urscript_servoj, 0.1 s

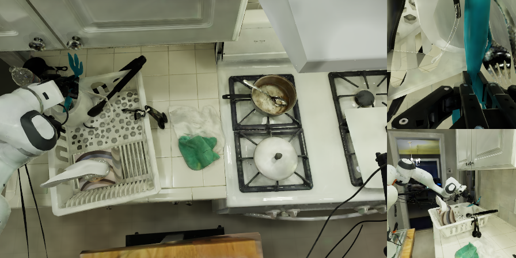R joints 83 65 -63 -105 32 163 56, 702 277 137, 66 -27 -70, 50 86 13, 14. Camera 254 -98 975, 28 -2 -96, -8 -100 0
servoj([1.4511, 1.1299, -1.1004, -1.8264, 0.5618, 2.8500, 0.9830])
rq_move(215)

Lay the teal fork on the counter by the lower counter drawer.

servoj([1.4546, 1.0721, -1.1538, -1.8244, 0.5372, 2.7981, 0.9339])
rq_move(255)
